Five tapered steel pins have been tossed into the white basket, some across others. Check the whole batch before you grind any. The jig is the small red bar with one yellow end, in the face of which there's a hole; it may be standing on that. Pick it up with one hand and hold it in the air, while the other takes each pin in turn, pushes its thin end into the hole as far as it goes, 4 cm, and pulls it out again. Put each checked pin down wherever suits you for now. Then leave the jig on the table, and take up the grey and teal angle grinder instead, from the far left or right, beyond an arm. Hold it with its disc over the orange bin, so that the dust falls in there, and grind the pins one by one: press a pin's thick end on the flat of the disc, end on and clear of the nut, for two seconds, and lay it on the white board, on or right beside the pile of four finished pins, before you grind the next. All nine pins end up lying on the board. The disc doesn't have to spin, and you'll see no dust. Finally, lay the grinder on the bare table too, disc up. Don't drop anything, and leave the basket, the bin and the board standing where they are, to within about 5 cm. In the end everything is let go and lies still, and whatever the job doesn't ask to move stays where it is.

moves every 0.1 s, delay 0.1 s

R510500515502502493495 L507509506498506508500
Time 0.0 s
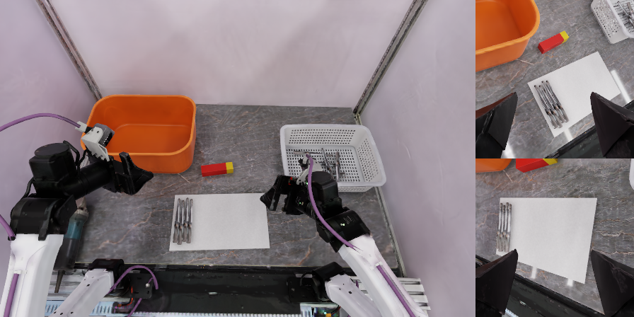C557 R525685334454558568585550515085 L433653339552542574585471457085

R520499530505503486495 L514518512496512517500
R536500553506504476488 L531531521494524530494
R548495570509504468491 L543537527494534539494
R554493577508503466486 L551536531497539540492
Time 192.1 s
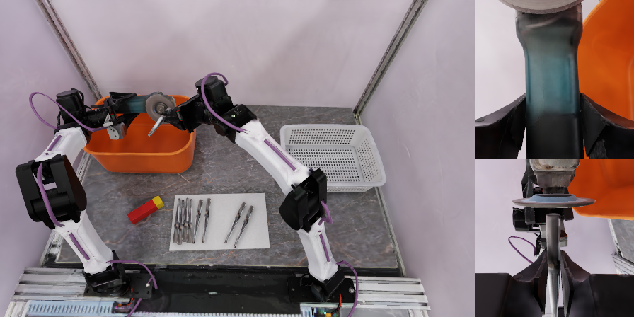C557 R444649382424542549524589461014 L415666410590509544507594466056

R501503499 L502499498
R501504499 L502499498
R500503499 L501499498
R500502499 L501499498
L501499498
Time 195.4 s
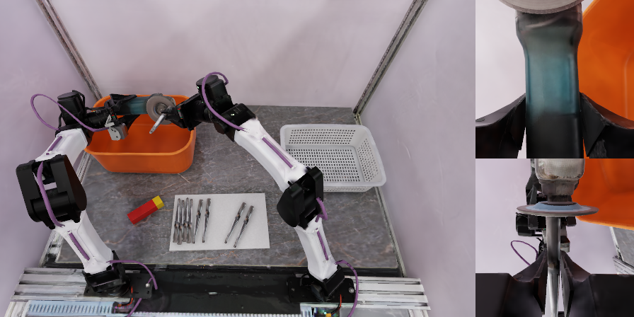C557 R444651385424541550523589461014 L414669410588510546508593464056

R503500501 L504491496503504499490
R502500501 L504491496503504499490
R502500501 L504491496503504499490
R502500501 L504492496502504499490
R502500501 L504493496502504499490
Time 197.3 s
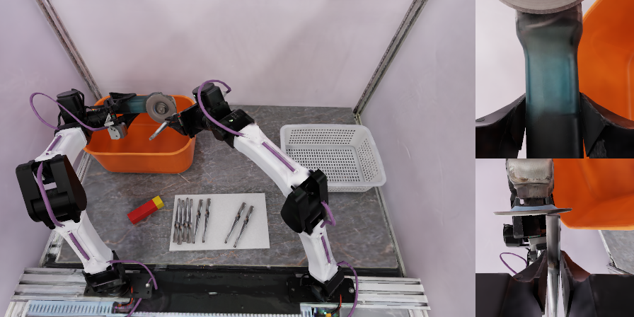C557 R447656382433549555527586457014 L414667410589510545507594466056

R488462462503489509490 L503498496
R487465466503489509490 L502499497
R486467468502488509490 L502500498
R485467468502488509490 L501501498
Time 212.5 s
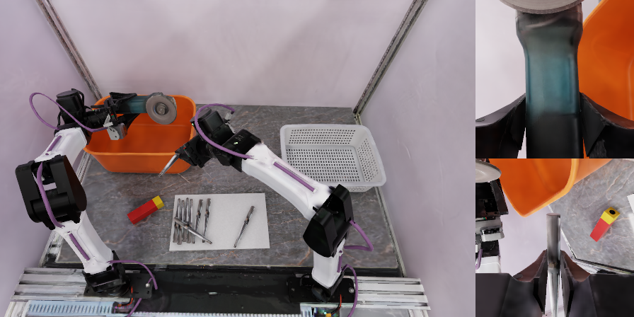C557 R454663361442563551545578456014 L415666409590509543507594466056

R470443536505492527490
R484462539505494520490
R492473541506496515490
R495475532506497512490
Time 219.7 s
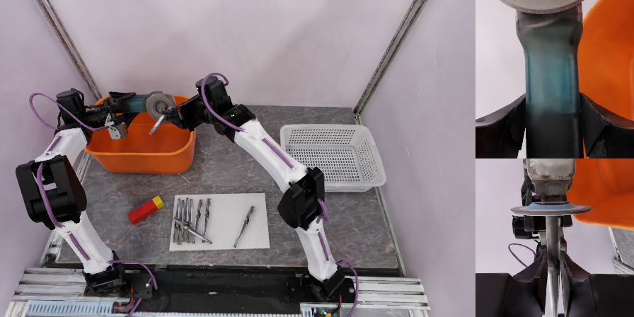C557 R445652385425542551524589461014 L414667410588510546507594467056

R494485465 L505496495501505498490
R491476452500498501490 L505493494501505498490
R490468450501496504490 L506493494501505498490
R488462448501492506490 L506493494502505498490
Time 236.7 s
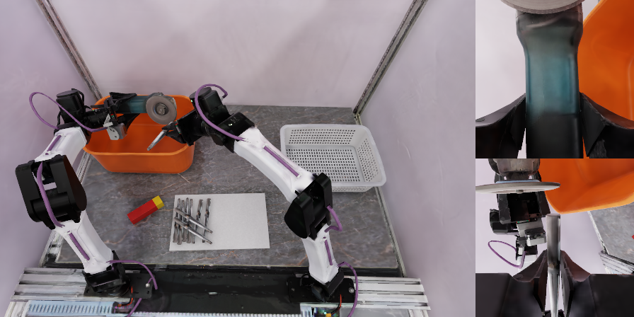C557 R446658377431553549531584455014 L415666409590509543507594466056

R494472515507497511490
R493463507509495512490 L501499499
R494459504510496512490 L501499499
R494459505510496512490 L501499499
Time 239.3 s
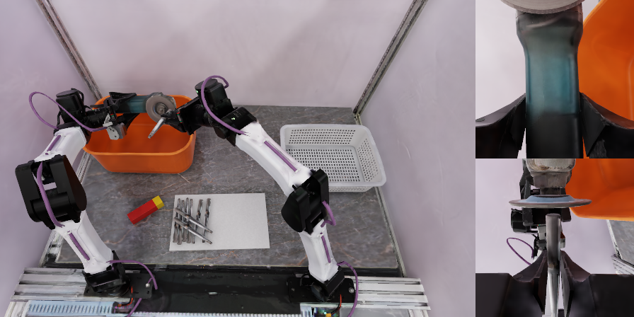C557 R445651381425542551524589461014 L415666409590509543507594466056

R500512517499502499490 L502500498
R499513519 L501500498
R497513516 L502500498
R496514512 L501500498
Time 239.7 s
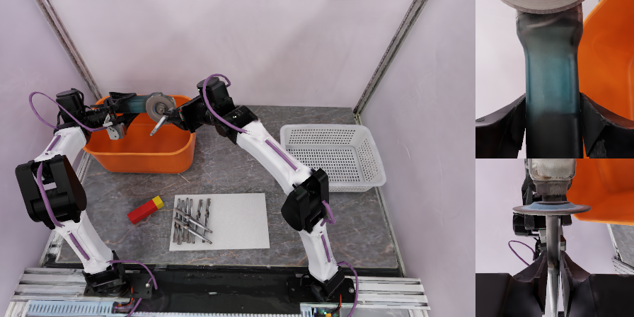C557 R446651383426542552524589461014 L415666409590509543507594466056

R496514511 L502500498
R497514511 L502500498
R497514511 L502500498
R497514510 L501500498
R498514510 L501500498
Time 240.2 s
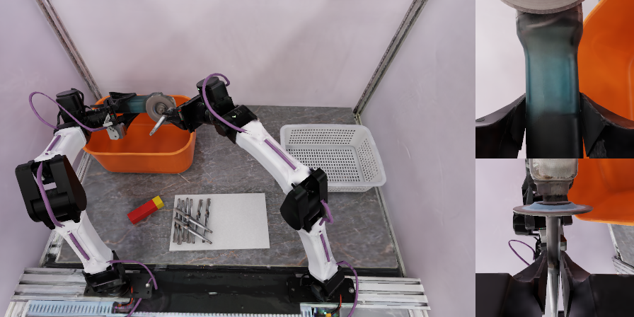C557 R445651383425542551524589461014 L415666409590509544507594466056

R500512509 L502499498
R501510508 L502499498
R503508507499503499490 L503499497
R504506506499503499490 L503499497
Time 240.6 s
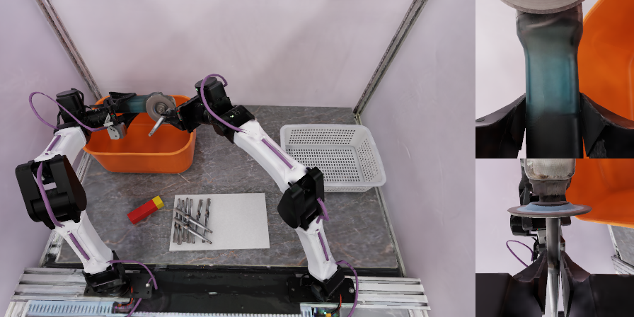C557 R444653384424542549524589461014 L414667410589510545507594467056

R504505506499503499490 L503498496500503498490
R504505506499503499490 L503499496500502498490
R504505506499503499490 L503498496500503498490
R503505505 L503498496500503498490
R503505505 L503499496500503498490
R503505505 L503499496501503498490
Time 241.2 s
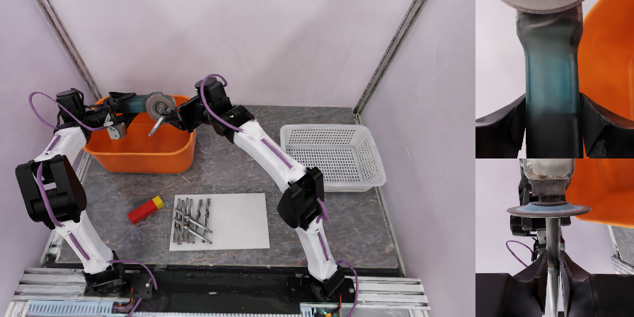C557 R444653384424542549524589461014 L414667410589510545507594466056

R503505505 L503499496501503498490
R503505504 L504499496501503498490
R503504503 L504498495500503499490
R503503503 L504497495501503499490
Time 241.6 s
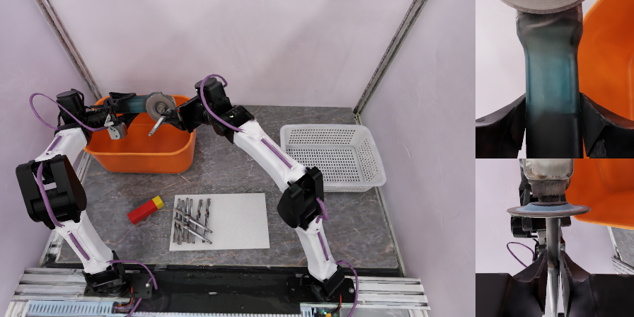C557 R444653385424542550524589461014 L414667410589509545507594466056

R503503503 L504496495501503499490
R503503502 L504496495501504499490
R502503502 L504496495501504499490
R502502502 L504496495501504499490
R502501501 L504496494500504498490
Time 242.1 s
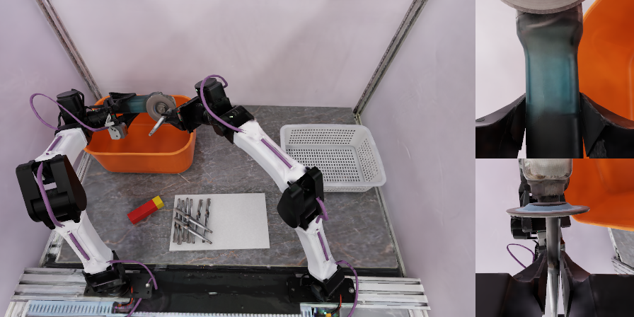C557 R444654385425543550524589460014 L414667411588510546507594466056

L504495494501504498490
L504495494501504498490
L504495494501504498490
L504495494501504498490
L505495494501504498490
L505495494501504498490
L505495494501504498490
L505495494501505498490
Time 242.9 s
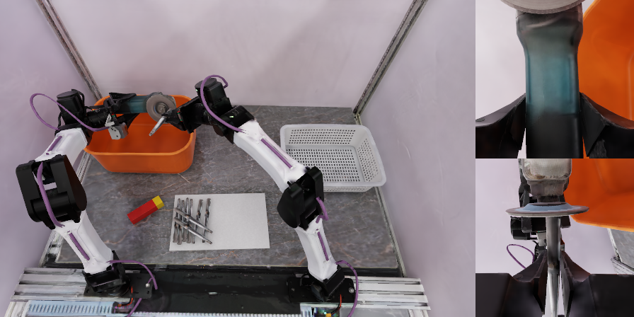C557 R444654385425543550524588460014 L414668411588510546507594466056

R499496489 L505494494501505498490
R497491479501499500490 L505494494502505499490
R495486465500498500490 L505494494502505498490
R491474453501496501490 L506493493502506498490
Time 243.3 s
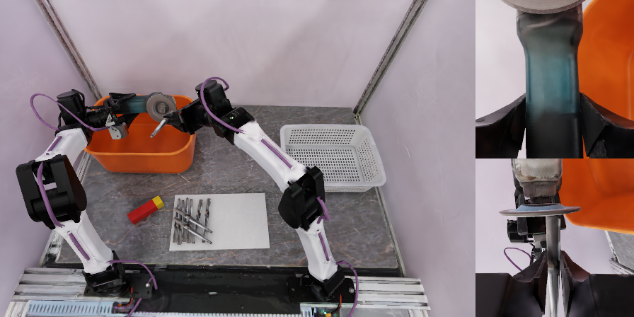C557 R445657385427546551525587458014 L413668411587511547507594466056

R488466450503494503490 L506493493501506498490
R485460448503491506490 L506494493501506498490
R482456452504488509490 L505494493501505498490
R476452451504485511490 L503495496501504499490
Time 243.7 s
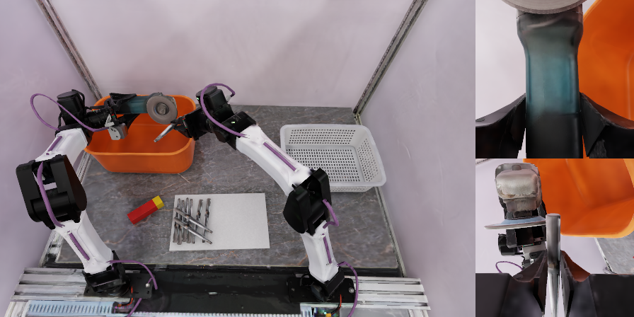C557 R450661384437553557528584454014 L414668410589509545508594466056

R473449452504484512490 L502495498
R473450452504483512490 L501496498
R473450452504483512490 L501495499
R472449452504483513490 L501494499
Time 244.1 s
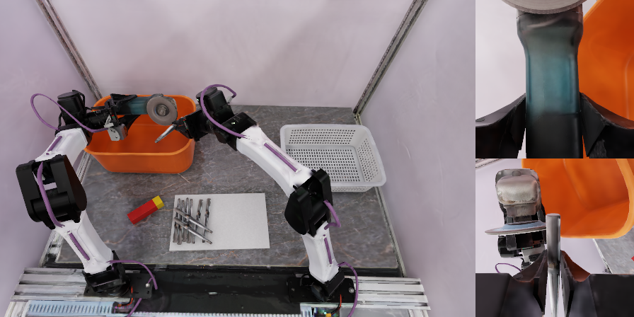C557 R450661383438553558528584453014 L415668409590509544507593465056

R475451455504484512490 L501494499
R480459465503486511490 L501496499
R488473480502489508490 L501499498
R493488493500493505490 L501500498
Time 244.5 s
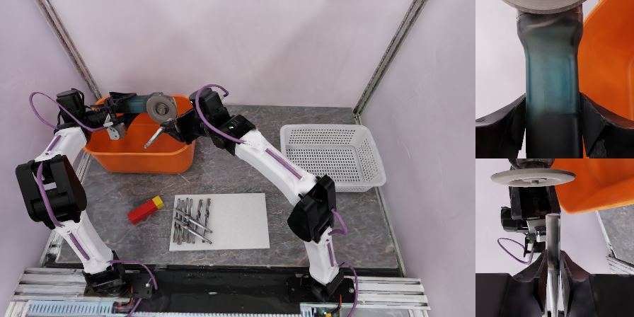C557 R445651373429546553527587459014 L415666410590509544507594467056

R495499499499496503490 L502500498
R497504501499497501490 L502500498
R498506503 L502500498
R498507503 L501500498
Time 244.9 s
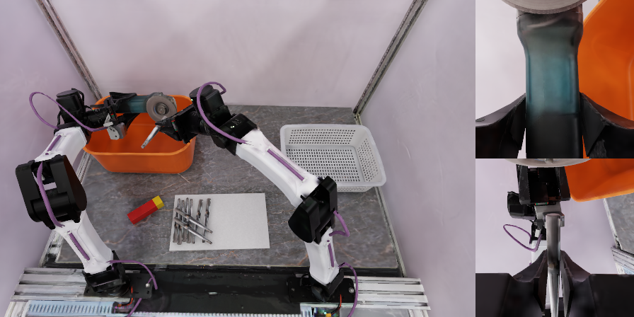C557 R443647370424543550525589461014 L415666410590509544507594466056

R499508504 L501500498
R500508505 L502500498
R500508505 L502500498
R500508505 L502500498
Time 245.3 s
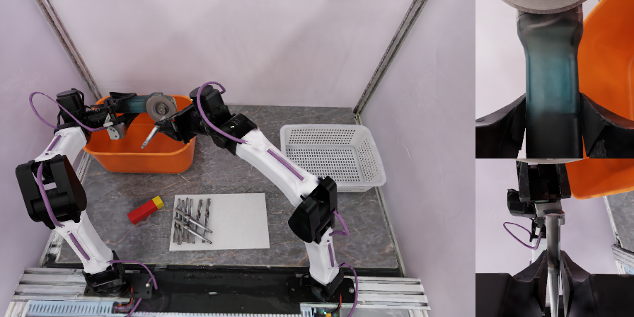C557 R443647370424543549525589461014 L415666410590509544507594466056

R500506504 L502500498
R500503502 L502500498
L502500498
R501498500 L502500498
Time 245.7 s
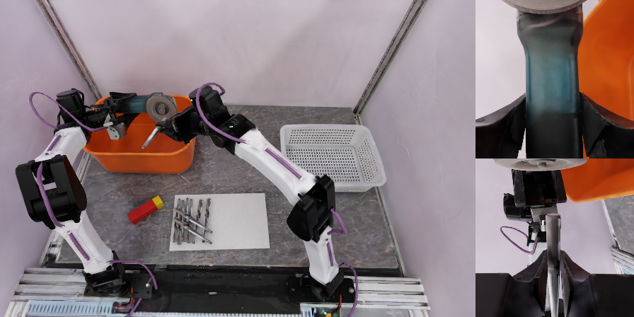C557 R443649371424544549526588460014 L415666410590509544507594466056

R501498500 L501500498
L501500498
L502500498
L502500498
L502500498
L501500498
L502500498
R499511488506492494490 L502500498
R498522477511483488490 L502500498
R499545463523471477490 L502500498
R502566452531462467490 L502500498
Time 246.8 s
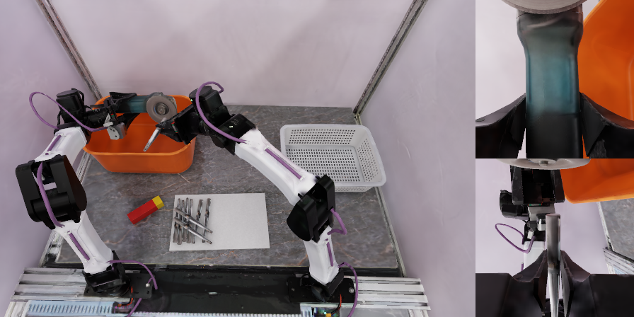C557 R443651371424544547532589468014 L415666410590509544507594466056

R505581448536457462490 L502500498
R507578446539455461490 L501500498
R511573452540456462490 L501500498
R516571460541458462490 L502500498
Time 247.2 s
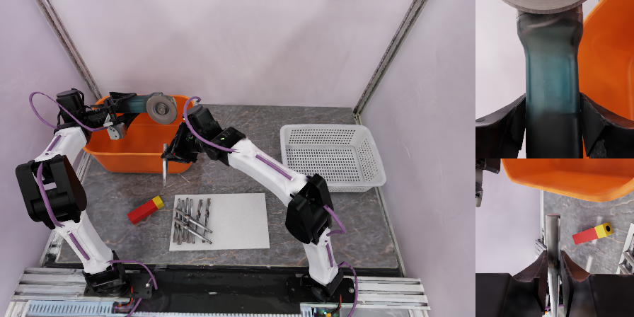C557 R443674360427558535565575511013 L415666410590509544507594466056

R520566470542460461490 L502500498
R522562478543461461490 L502500498
R520557479538461464490 L502500498
R519560477533462465490 L502500498
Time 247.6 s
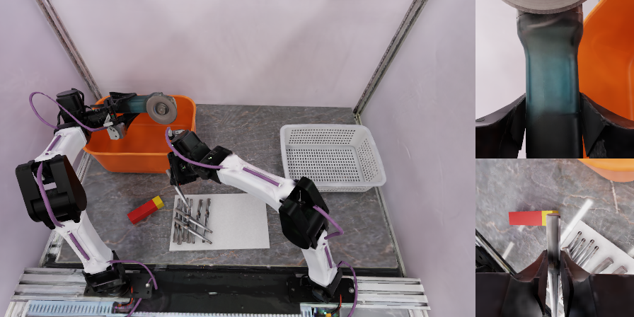C557 R446693351437571532572537559014 L415666410590509544507594466056

R516563479520471470490 L502500498
R513567482510479475490 L501500498
R511564488502488480490 L502500498
R513560491498493483490 L502500498
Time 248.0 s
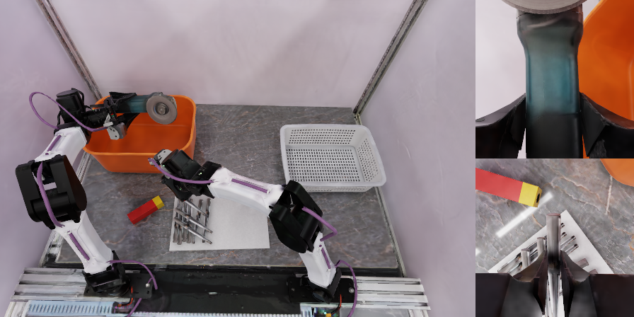C557 R448706346445578532557507582014 L415666410590509544507594467056

R513544490497496487490 L502500498
R512528490498497491490 L502500498
R511519490498498493490 L502500498
R510517490498498494490 L502500498
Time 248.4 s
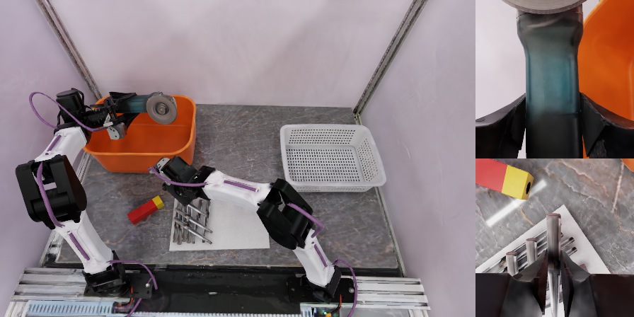C557 R448715346450581530555503584014 L415666410590509544507594467056

R511517489498498494490 L502500498
R511517489498499494490 L502500498
R510516490498499494490 L501500498
R507510492498499495490 L501500498
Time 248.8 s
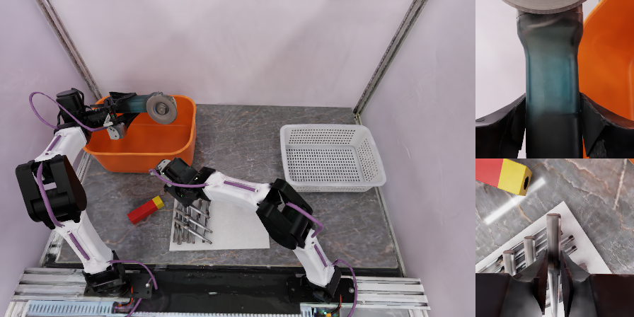C557 R450717345452583529554502584014 L415666410590509544507594467056

R503505494499499497490 L502500498
R503504495 L502500498
R503503497 L502500498
R503503498 L501500498
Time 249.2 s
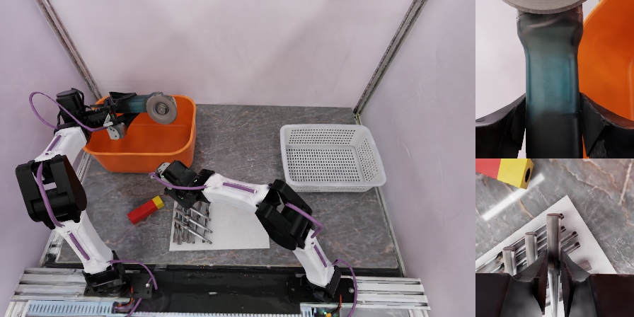C557 R450718344453584528554501584014 L415666410590509544507594467056

R502502499 L501500498
R501502500 L502500498
L502500498
L502500498
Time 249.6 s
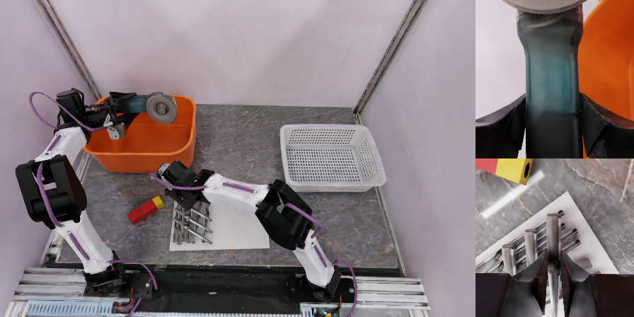C557 R451719343454585528554501584014 L415666410590509544507594467056

L501500498
R499506501 L491500495494496498490
R499511502499500499490 L480499492488491497490
R499513502 L469495486484486496490
R498513502499500499490 L458490481481481496490
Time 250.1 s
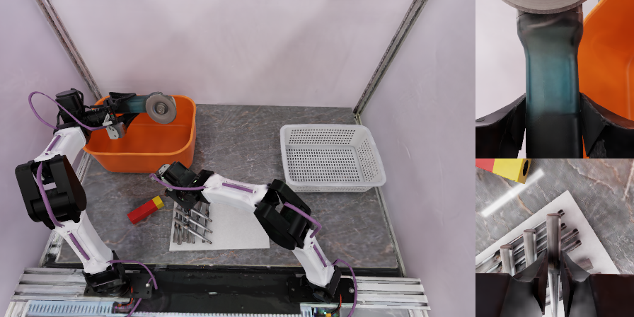C557 R451721343456585527554501584014 L413667409589509545509592463056

R497506502 L454484476480477497490
R497500503 L454481474480475498490
R497500503 L459484472479475498490
R497500503 L463492470477476497490
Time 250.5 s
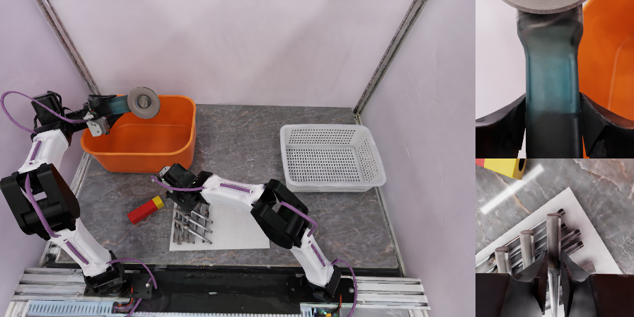C557 R452723343457586526554501584014 L400662403581513557520586453056

R497500503500500501514 L465500469475475496490
R497500503500500501510 L465505469474474495490
R497490503501500503509 L465506467475474495490
R497480503502500504500 L466506465476474495490
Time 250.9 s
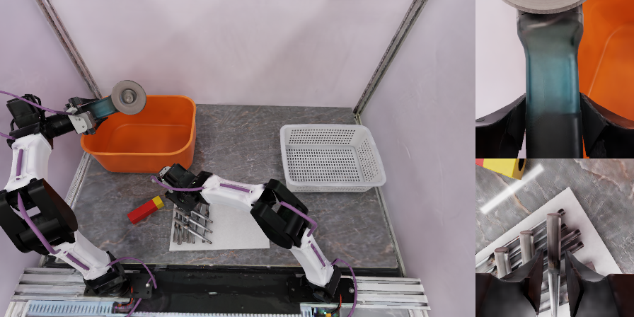C557 R452723343457586526554501584024 L391658395571521568533575443056

R506467504503501505500 L471506464478475495490
R514455506503503506500 L476506464479477495490
R517451507503503506500 L482507471482481495490
R527449508503505505507 L485510472483482495490
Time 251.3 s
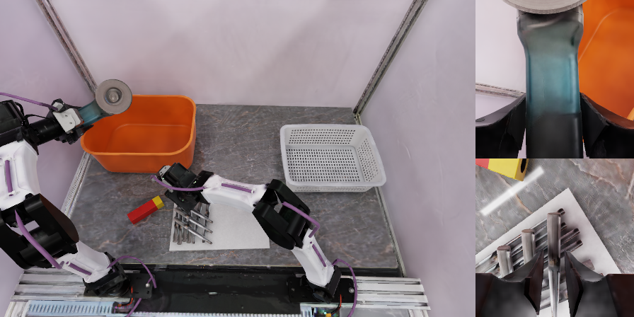C557 R452719343455585527554501584023 L383656385557530576548563439056

R536457510502506503507 L485511473483482495490
R543468508500507500505 L484512473484482495490
R547471507499507499507 L483512471484481495490
R548470506499507500506 L484512469484481495490
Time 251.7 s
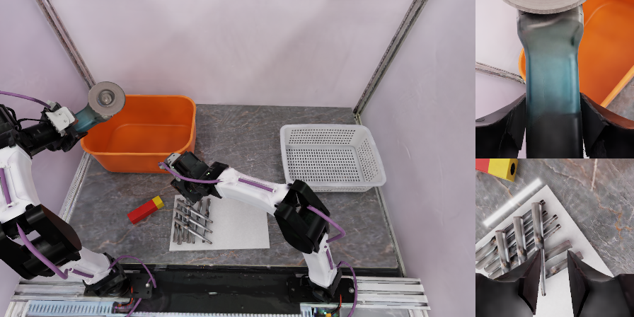C557 R459708347453582533558501581031 L381656378549536579559553439056

R545472504499507500505 L485512471484482496490
R547472501499507500506 L487513470484481495490
R547472500500507500506 L488514470484481495490
R546477497499507500500 L488515472485482495490
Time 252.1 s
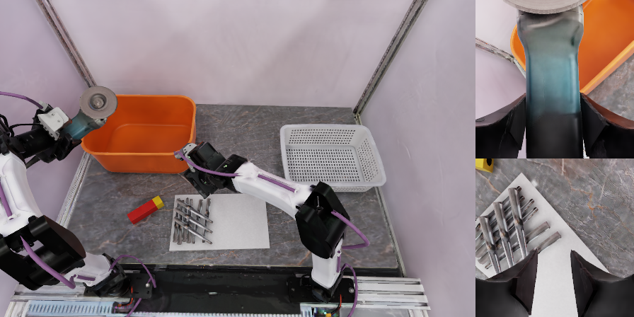C557 R470700350455581537564501577039 L378656370540543581569543442056

R548478496499507500507 L488516470484481494490
R549478495499507500506 L488517469484480494490
R545482494499507500500 L488518472484481494490
R546483492499507500506 L489520470484480494490
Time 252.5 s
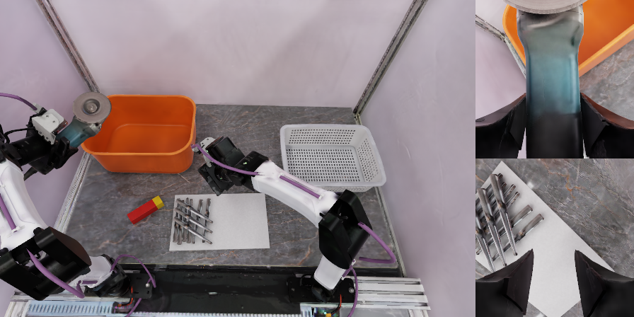C557 R483694351457580541570501572047 L378657362532549581579534448056

R547484490499507500506 L490521469483479494490
R543488489498506499505 L490521473484481495490
R545488487498507499507 L490522471483479494490
R546489485498507500506 L490523470483478493490
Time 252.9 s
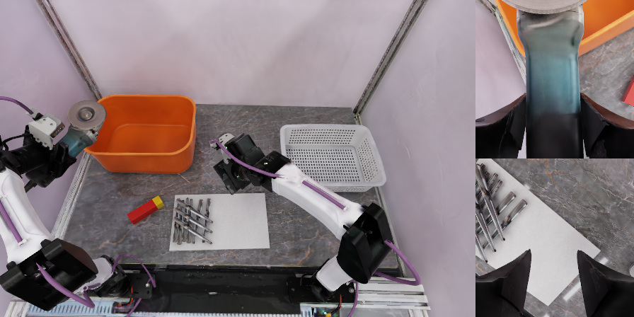C557 R494688350459579546575500566054 L378658354524556579587525456056

R541493484498506499500 L488523474485480494490
R543493483498507500506 L489524472483478494490
R543493481498507500506 L489525471483477494490
R538498483498506499505 L489524476484479495490
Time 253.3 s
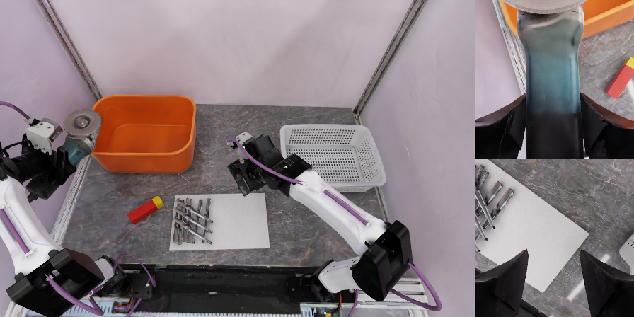C557 R505685347462578549579500561062 L379660347517561577593516467056

R541498480498507499507 L489526473483478495490
R541499478498507500506 L489527471482476495490
R535503480497506499500 L487526476484478496490
R537503478498506500506 L487528474483476496490
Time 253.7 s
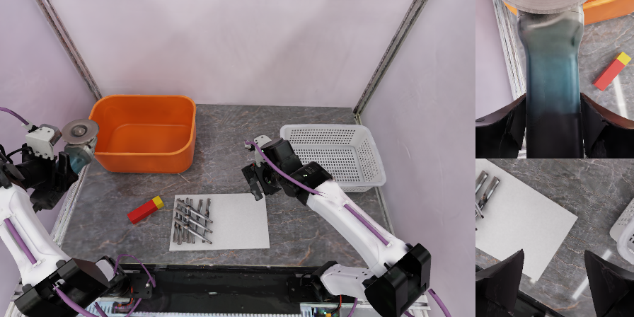C557 R516683344466578553584500554070 L381662340510567573597508479056

R537503476498506500506 L487529473482473495490
R531507479497505499505 L485526478484477497490
R531505478498506500506 L485528477483475498490
R528505478499506501506 L485530477483473498490
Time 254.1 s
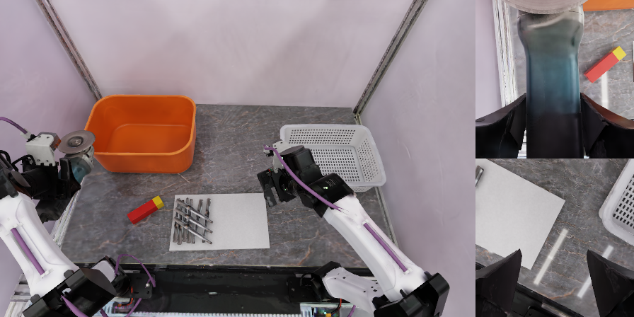C557 R526682339469576556587500549077 L382666334503573569600501494056

R527509479499506501506 L484534478483468499490
R522506481499505501500 L482535479483465499490
R511505487 L477534485485463502490
R506507491497500500500 L471531492488461505490
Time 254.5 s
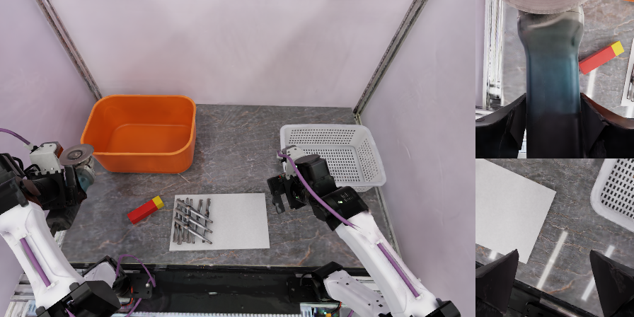C557 R532681335471574560590500544083 L385672328496579561599494513056

R504509493496500499500 L466528502492461508490
R504509493496500499500 L463524510496462511490
R504509493496500499500 L464522519500464512490
R504509493496500499500 L465520526504466514490
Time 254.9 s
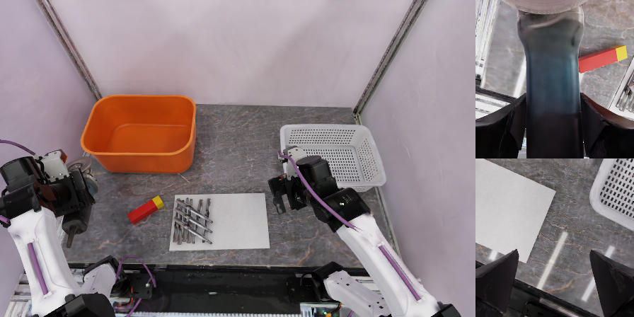C557 R533681334471574560590500543083 L387680327488583554593491535056

R503507494497500500500 L469525526505470513490
R502504496 L471528524505474513490
R501501498 L467519518504477514490
L465517510501479515490
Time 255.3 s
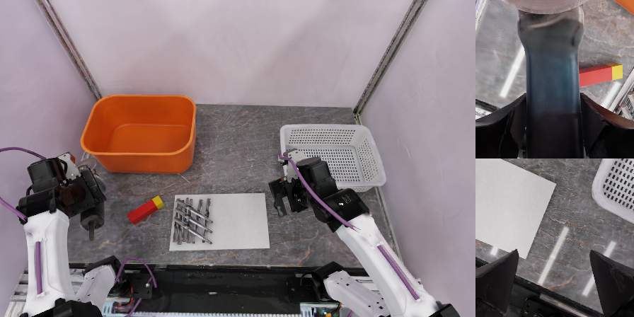C557 R534684333471576558590501543083 L391690332484583554588488546056

L463514506499481516490
L463514505499483517490
L465514503498485516490
L466513502497486516490
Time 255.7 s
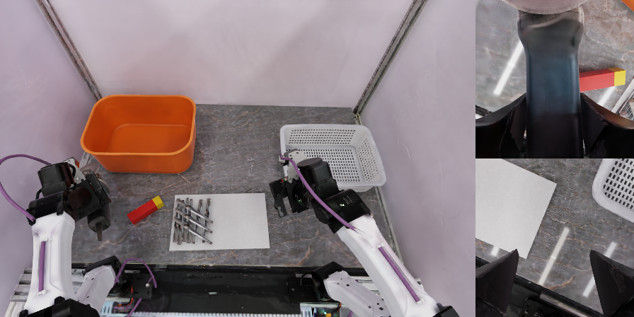C557 R534683333471576558590501544083 L391696332483583553586486550056

L466510501496486516490
L466508501497487516490
L466508501496487517490
L466509500496487517490
